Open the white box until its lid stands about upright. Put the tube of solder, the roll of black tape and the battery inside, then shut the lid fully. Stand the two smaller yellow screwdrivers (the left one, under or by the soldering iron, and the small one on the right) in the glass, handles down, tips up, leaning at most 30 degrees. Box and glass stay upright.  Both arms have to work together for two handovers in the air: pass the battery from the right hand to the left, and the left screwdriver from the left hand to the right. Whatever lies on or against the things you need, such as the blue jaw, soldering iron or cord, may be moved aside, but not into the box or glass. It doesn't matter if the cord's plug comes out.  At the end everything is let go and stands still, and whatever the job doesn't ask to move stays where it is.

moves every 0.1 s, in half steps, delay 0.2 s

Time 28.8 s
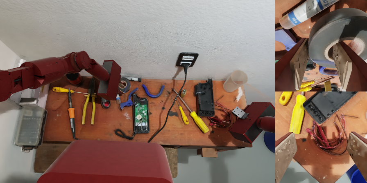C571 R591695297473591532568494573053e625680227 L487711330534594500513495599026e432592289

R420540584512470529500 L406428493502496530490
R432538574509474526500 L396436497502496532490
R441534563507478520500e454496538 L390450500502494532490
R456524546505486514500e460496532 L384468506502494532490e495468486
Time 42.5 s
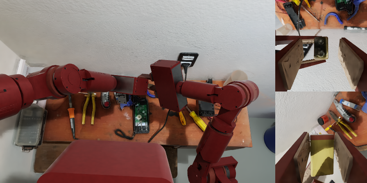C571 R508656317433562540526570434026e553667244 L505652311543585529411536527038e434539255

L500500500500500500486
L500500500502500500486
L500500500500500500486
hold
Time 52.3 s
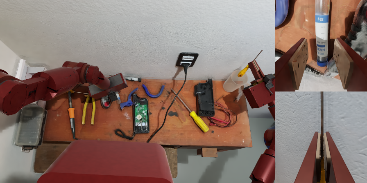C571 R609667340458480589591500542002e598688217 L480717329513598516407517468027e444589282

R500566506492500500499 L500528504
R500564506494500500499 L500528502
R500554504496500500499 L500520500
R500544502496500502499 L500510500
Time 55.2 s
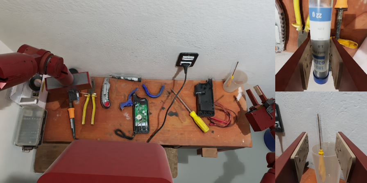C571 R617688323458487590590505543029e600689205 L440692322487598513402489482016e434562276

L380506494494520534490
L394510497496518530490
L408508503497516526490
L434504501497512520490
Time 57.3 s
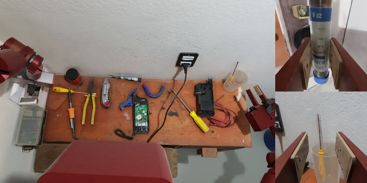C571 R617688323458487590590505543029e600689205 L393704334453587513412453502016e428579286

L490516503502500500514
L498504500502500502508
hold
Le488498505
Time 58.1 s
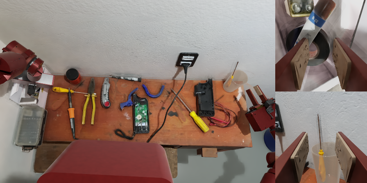C571 R617688323458487590590505543029e600689205 L391708335453587514412452502025e426583288

hold
hold
hold
hold
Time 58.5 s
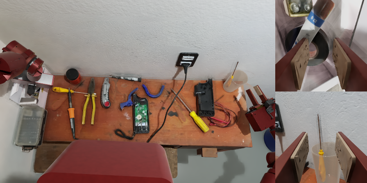C571 R617688323458487590590505543029e600689205 L391708335453587514412452502025e426583288

L512484495
L524470491498500498500
L532458494496508500500
L538454496494516500500
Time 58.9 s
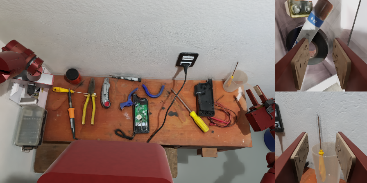C571 R617688323458487590590505543029e600689205 L392706334453587514412453501025e426581288

L554470499486534503500
L566486503478552503500
L576496498468566504508
L582502494464574506508
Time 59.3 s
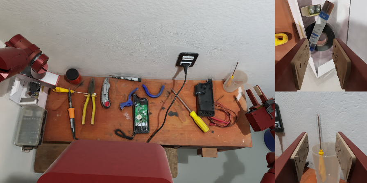C571 R617688323458487590590505543029e600689205 L402699333455588515415453524025e429574285

L562514495464576504505
L540524496464578504500
L520534499464576504500
L506542500464576504500
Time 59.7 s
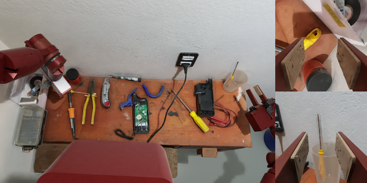C571 R617688323458487590590505543029e600689205 L418701332461591515448465578035e429575285

L502540498470564504505
L502534498474554503505
L502524498480540503500
L502516498488524501500
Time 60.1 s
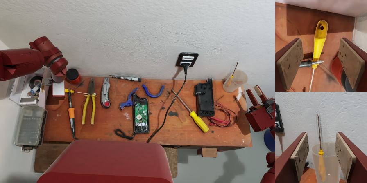C571 R617688323458487590590505543029e600689205 L420709332465593512499487599039e423581290

L500508500494512500500
hold
hold
hold
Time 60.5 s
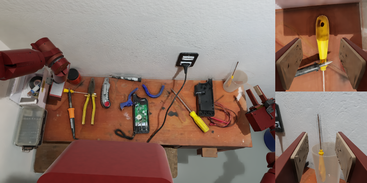C571 R617688323458487590590505543029e600689205 L420712332466593510516495599040e421585291

L494520504502498500500
L486538509502496500500
L482544507500496500495
L484542507500498500495
L486536503
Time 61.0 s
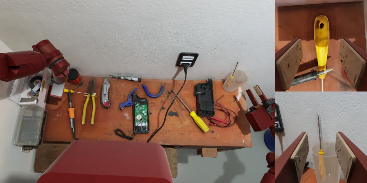C571 R617688323458487590590505543029e600689205 L418717333466593510514494599038e420589292

L488530501
L494516500500502500465
L498504500500502500465e510502497
L500500500500500500480e510500497
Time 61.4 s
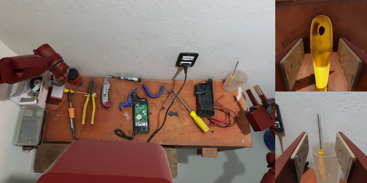C571 R617688323458487590590505543029e600689205 L416724334466593510513494599029e419595294

L498498500500498500480
L500500500500500500480
hold
hold
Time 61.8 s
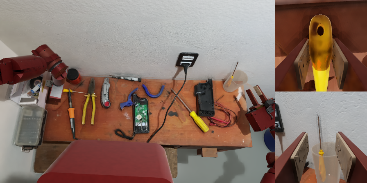C571 R617688323458487590590505543029e600689205 L414724334465593510514494599021e419596293

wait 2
L490498499502486500490
L480496497504470500490
L480496499508466502490
L482500501510468501490
L492494500508472506490
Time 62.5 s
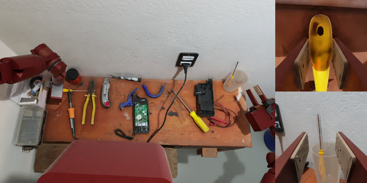C571 R617688323458487590590505543029e600689205 L413724334464593508499492600021e420596293

L498486500509472512490
L500470498507484524490
L498458498502494534490
R486488495498498502500 L502454500500500536490
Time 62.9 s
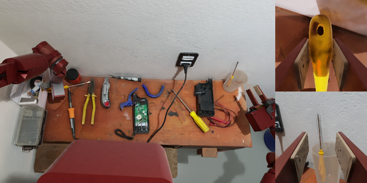C571 R617688323458487590590505543029e600689205 L410721334456590506478483596021e424597292

R473478489494496506500 L502454498500504536490
R459462482491492512500 L502456496500504530490
R447446477489488515500 L502458494499502526490
R434434471489486519500 L496460496501500512490
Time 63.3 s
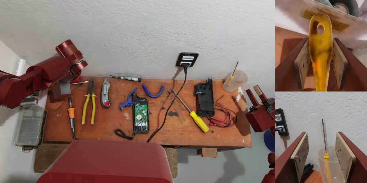C571 R614684321456488589589510545029e599690202 L409711334434575506483478596021e436601288

R426424468487486521500 L492462496500498498490
R418428466485484523500 L500450492501492488490
R414434468483482525500 L509440482503488482490
R404444471483482525500 L532440468505484474490
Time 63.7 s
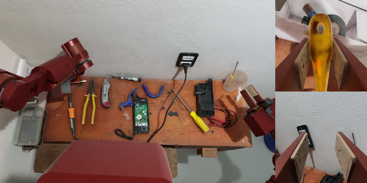C571 R599669315448489585580529552029e595690196 L409702332429571505484477596021e439596286

R398452473483482525500 L556446455504480466490
R393462479481480527500 L572446450506478462490
R389472484481480527500 L581446446506476458490
R387482486483480527500 L590452449504478462490e457422478
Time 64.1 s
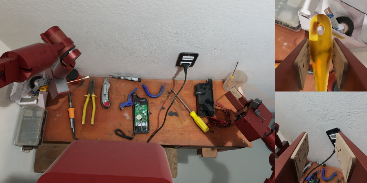C571 R577657308439489578564552557029e589690193 L418690324446584499467480592021e433576284

R383488488481480529500 L598458455504480466490
R383498490481482529500 L604470461502482470490
R383506492483482527500 L608476462503486474490
R386516496483484525500e453490486 L606480462503488476490
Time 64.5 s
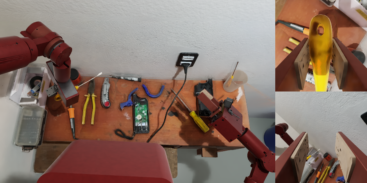C571 R552654305430486570541572556029e578689192 L439681312473596495447490584021e426560279

R386524498485486523500e465490486 L606480464503486478490
R392534500487486519500 L606480464503486478490
R396540503489488519500 L604480465503486476490
R410536505491490516500 L591482469503488480490
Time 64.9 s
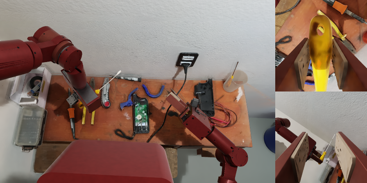C571 R527658305425481563521584550029e567686190 L462677305492600495437499577021e428555275

R422532504491490512500e494500506 L577484474501492482490
R444524503494494508500e514508505 L553490481501494488490
R462516500496496506500 L535494488502494492490
R482506501 L520496495
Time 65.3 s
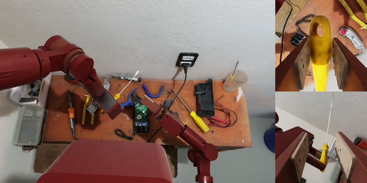C571 R508665305423476559508589545029e561684191 L480673298507600496431507572021e430553272

Re508504500
Re510504499
hold
hold
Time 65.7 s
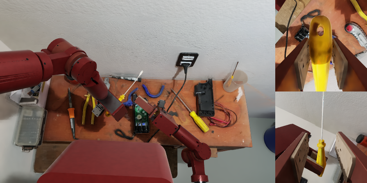C571 R505667305422475558505590544029e561685192 L484673297510599497430509571021e431552271

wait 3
R485496511
R469492522498498500500
R465490526498498502489e508506532
R465488528500498502489e512508533
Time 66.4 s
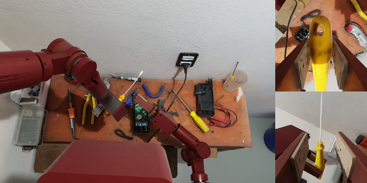C571 R503667307422476558505590544029e562685193 L484673297510599497430509571021e431552271

R469490524500500500490
R473490519500500500492
R484494509500500500486e509504516
R498498502500500500487e516506505
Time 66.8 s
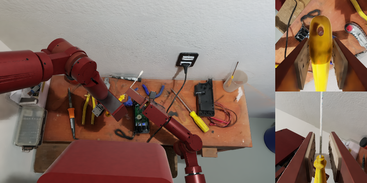C571 R496664312422475558504590543013e562685199 L484673297510599497430509571021e431552271

hold
hold
hold
hold
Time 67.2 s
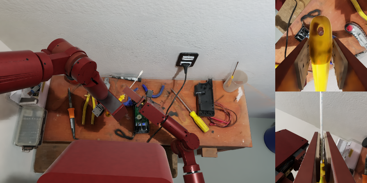C571 R494663313422475558503590543003e562686201 L484673297510599497430509571021e431552271

hold
hold
hold
L498500500500500500520
L500500500500500500520
L500500500500500500508
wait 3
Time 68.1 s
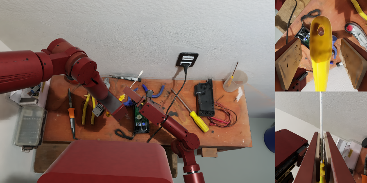C571 R494663313422475558504590544003e563686201 L484673297510599497430509571041e431552271

R511494511 L496480504500500500505
R523488525 L492460506500500500505
R535482524504504496498 L476464509502496504507
R541480520504506492498e549514519 L462472508502492508506
R561472511507510482498e571520508 L439492515505484512505
R580464504513516471498 L419510524507478516500
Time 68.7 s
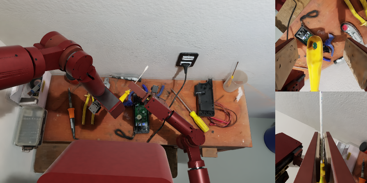C571 R500661317423476559506590544003e567687204 L481666298508600498429507570050e429548269

R596458501514520465498 L401520527509474520505
R608452500516524461498 L387524528511470523505
R614458506516524461498 L383522530511468523506
R619466508516522461498 L381522532511468523505
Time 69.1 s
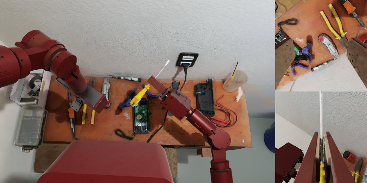C571 R518652318427487567530582549003e583690206 L461669303495600504417494555058e429545266

R621478510516522463498 L381524528509470524506
R621488514514522465498 L381526526509470524505
R623502518512520467498 L381526530511468523505
R623514520512518469498 L383524532511468523500e501532528
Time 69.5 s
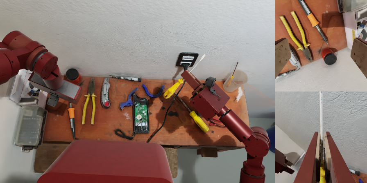C571 R545645320437498578560563550003e599690207 L435673310475597508409474532068e431547266

R621520520511516473498e557488483 L395526523507476520500e490532533
R621522522511516473498e551488479 L403528517505482514500
R619522522511518473498 L413532513505484510500
R619522522509518474498 L420534508502488508500
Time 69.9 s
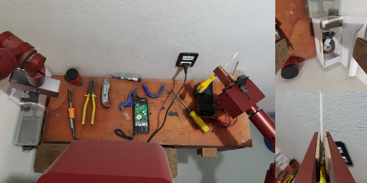C571 R571649325449504586579542545003e613688205 L411679315458591508410458510072e431553271

R619524520509516474498 L446524505500494506500
R619522522511516475498 L470514502500496504500
R607520521509514478498 L482508503
R595520517509512480498 L486506501
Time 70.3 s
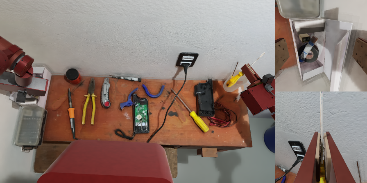C571 R597654330461506592591521537003e624685201 L396685317453588506412453503072e429558276

R564526529505508488498e495502512 L492502500
R534532540502506496498e479508529
R514528537
R502524530 Le486498505
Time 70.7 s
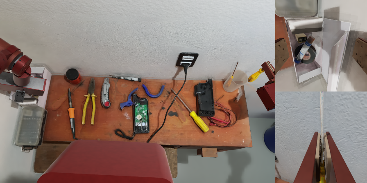C571 R615659335470506595595506530003e627683201 L394685318453588506412453501072e427559277

R499512516 Le486498505
R500502504
hold
hold
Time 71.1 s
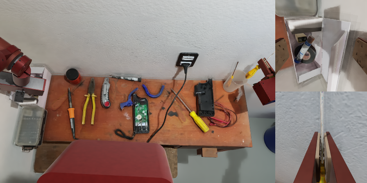C571 R616664340470506595595506529003e624685205 L394686318453588506412453502072e426559277

hold
hold
hold
hold
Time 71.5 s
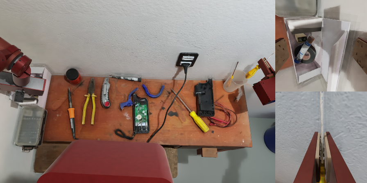C571 R616664340470506595595506529003e624685205 L394685318453588506412452502072e426559277

hold
R496518506 L490504495
R495534512498500498498 L478508491500504500500
R495554510496498500498 L482514493
R494570508496498500498 L488518497
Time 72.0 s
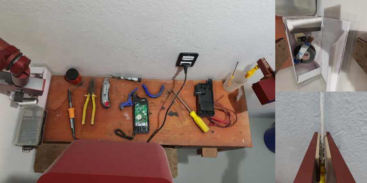C571 R616666341470506595595506529003e623685205 L393686318453588507412453502072e425559278

R496570504 L496518502
R500566500496500502498 L502518506500502500500
R500554502 L514520499
R498544502 L526520497
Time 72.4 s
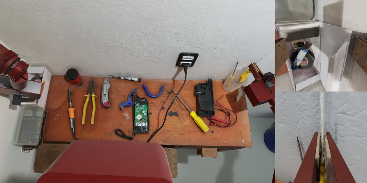C571 R615680343470508595595505530003e618687206 L391690316453588507412453504072e425561279

R498538502498500502498 L542524500
R500534502 L554528503
R500520502498500500514 L554546507e525544513
R498504500498500502512 L553560509e523558519
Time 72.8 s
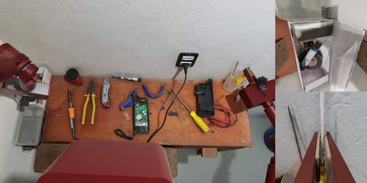C571 R615690343470509595595507530003e614688207 L397694317453588507412453503072e429566281

L532554502
L512542499
L504522502
L502506500
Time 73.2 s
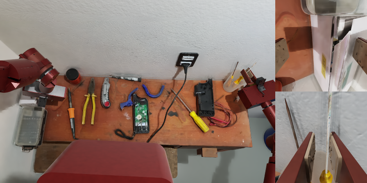C571 R615691343470510595595508530015e614688207 L406705319453588507412453504072e434575283

hold
hold
hold
R505496484 L500504500
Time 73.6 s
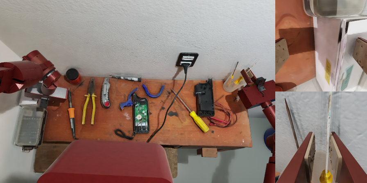C571 R615691343470510595595508530015e614688207 L406707318453588507412453504072e434578284

R512492467 L500506500
R516490453 L500508500
R517484445 L500510500
R519478441500500498511 L500504500e486504509
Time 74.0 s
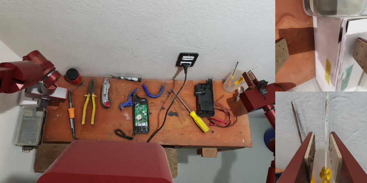C571 R616690339470509595595508530015e615688202 L406708318453588507412452504072e434578284

R521472437500500498511 Le484500507
R516478451500500500507 L502484498
R510486467 L506468498
R505492484 L517454489
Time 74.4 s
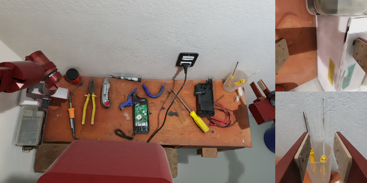C571 R621684326470509595595508529027e618686191 L407708319453588507412453504072e433578284

R502498496 L529446478
L533446470
L534448464
L527462473e499464480
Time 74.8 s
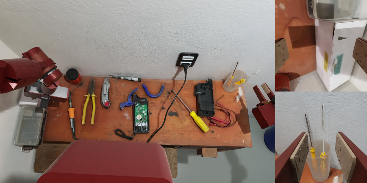C571 R621683323470509595595508529030e620685187 L411699315453588507412453504072e434570281

L515474483e488476493
L508488494
hold
hold
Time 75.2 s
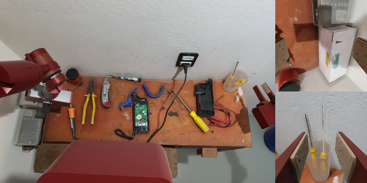C571 R621683323470509595595508529030e620685187 L416692310453588507412453504072e436563276

hold
hold
hold
hold
